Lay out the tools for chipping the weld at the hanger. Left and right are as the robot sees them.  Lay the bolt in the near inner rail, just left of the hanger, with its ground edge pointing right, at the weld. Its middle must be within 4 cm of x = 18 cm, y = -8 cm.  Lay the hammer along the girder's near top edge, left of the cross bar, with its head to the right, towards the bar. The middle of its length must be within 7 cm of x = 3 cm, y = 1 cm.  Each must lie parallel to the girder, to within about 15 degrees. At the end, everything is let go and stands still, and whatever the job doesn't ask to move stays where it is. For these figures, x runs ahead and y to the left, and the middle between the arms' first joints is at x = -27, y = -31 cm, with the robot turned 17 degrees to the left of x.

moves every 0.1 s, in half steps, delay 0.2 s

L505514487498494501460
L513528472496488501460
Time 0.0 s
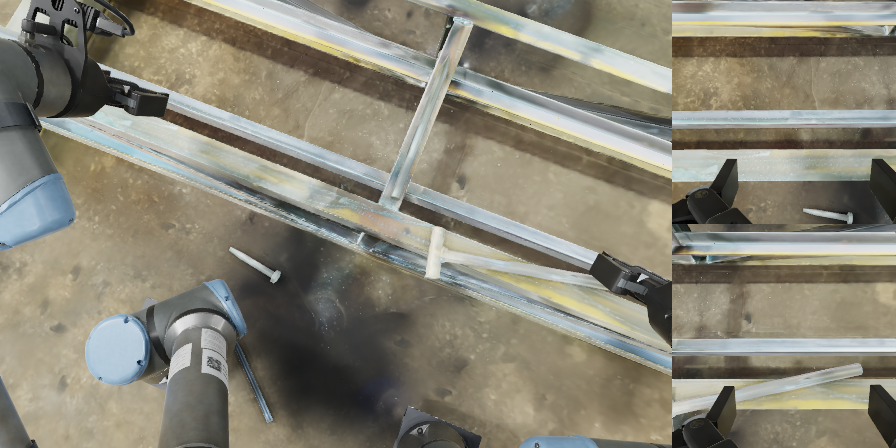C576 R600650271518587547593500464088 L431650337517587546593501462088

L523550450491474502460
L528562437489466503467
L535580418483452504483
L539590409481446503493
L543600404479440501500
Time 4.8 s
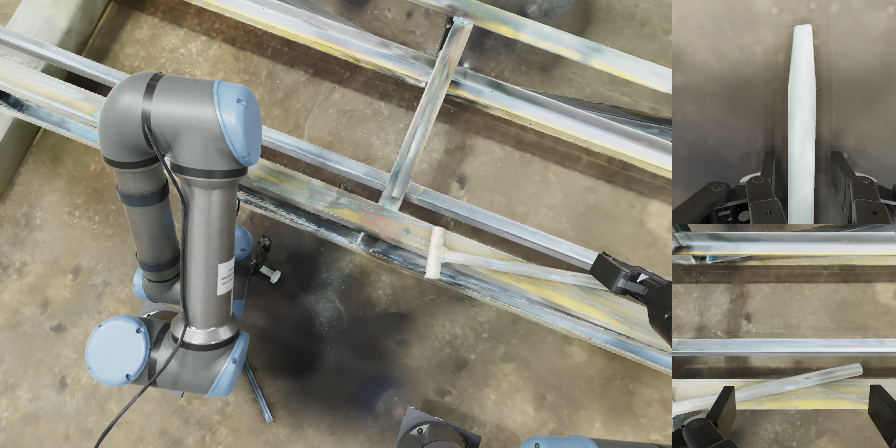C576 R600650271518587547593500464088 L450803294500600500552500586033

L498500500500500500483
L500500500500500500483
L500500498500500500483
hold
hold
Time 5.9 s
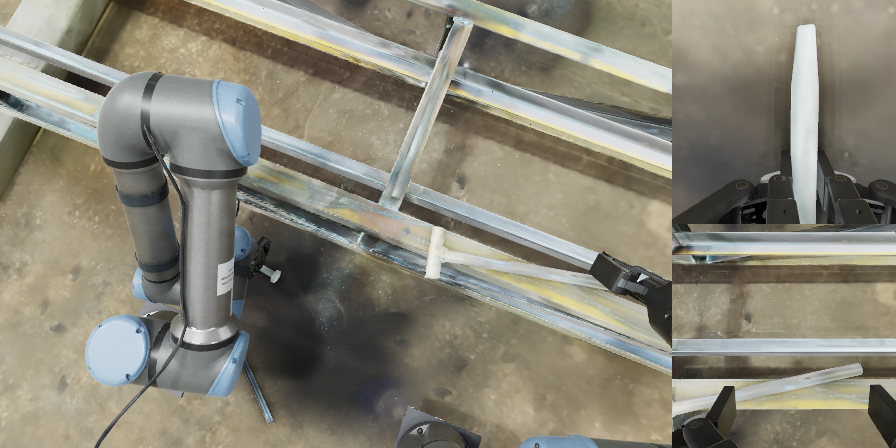C576 R600650271518587547593500464088 L450802294500600499552500586018

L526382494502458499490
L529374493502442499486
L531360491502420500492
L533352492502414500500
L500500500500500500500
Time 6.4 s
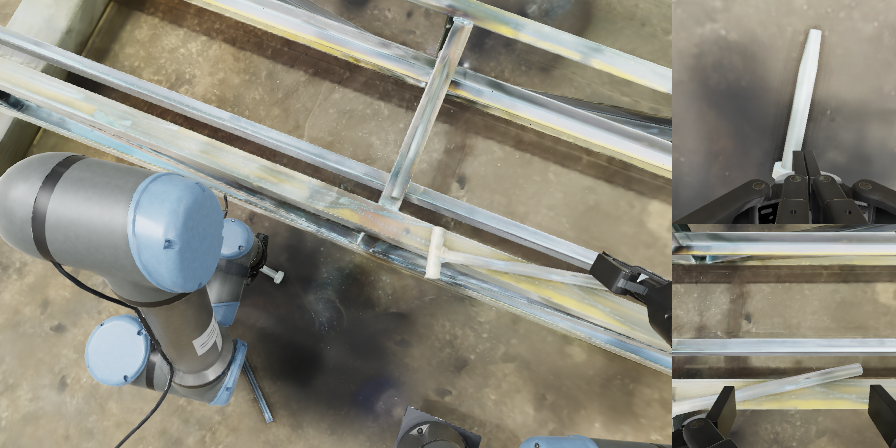C576 R600650271518587547593500464088 L455779291500600499526501597001

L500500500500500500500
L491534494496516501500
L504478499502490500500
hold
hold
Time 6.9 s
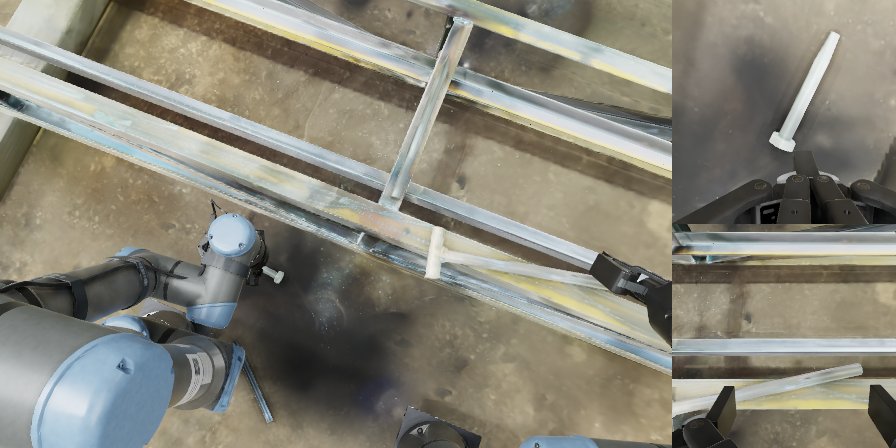C576 R600650271518587547593500464088 L458770290500600499506501600000

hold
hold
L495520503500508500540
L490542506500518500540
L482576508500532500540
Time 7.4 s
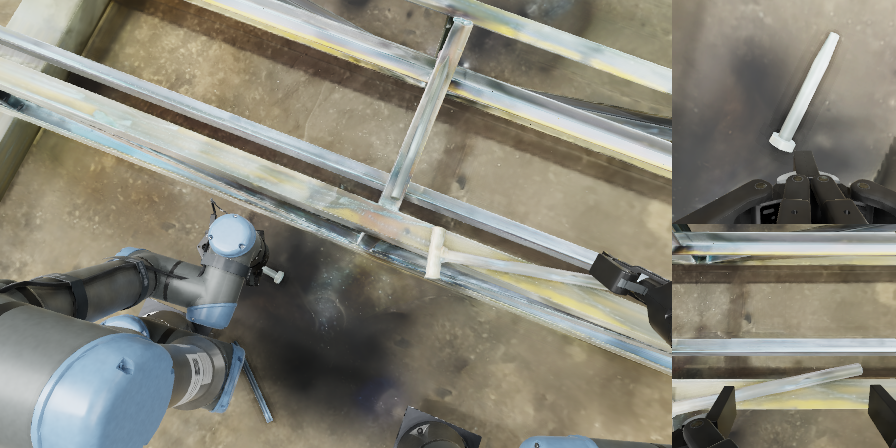C576 R600650271518587547593500464088 L457770291500600499506501600000

L479590509500538500528
L478596507500542500515
L480590507500540500500
L486580505500534500500
L491572504500530500500
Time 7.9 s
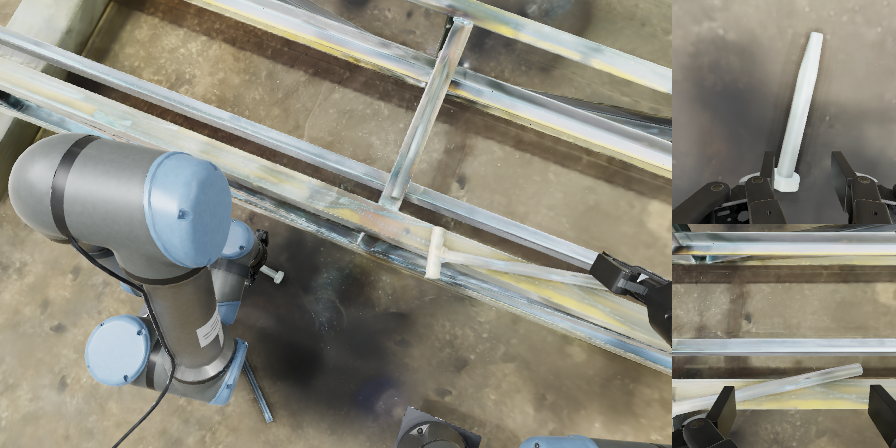C576 R600650271518587547593500464088 L454786293500600500531500595041

L498558501500520500500
L498550500500512500500
L500538500
L500530500
L500514502
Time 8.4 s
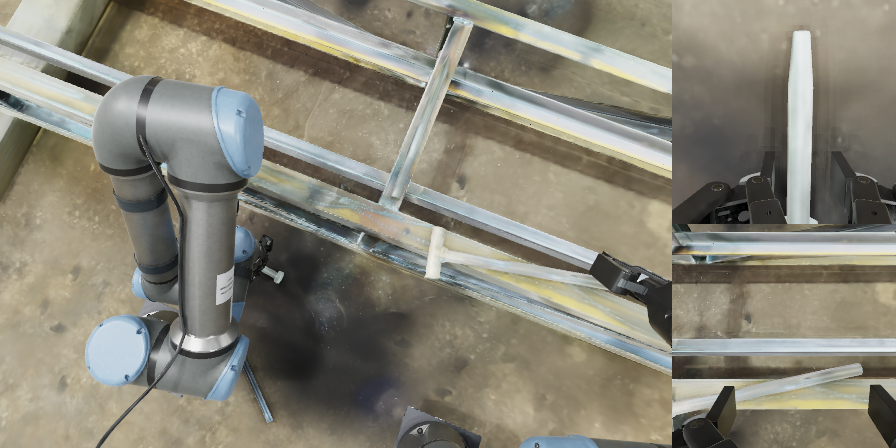C576 R600650271518587547593500464088 L452801293500600500548500588041

L500506502
hold
hold
hold
L500500498500500500460
L501502496500500500460
